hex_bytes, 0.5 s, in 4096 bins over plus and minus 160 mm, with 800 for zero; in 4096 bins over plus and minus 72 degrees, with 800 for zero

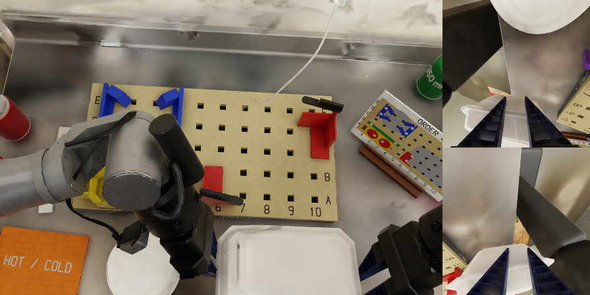R 248 715 14, -43 83 -37, 4 -39 -92, 29. L 15 728 54, 33 85 -40, 8 40 91, 30. Camera 857, 3 94 34, 100 -3 0

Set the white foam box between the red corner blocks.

6936AF52F8C98067A6B5B6F39474AB72A7E9860B61
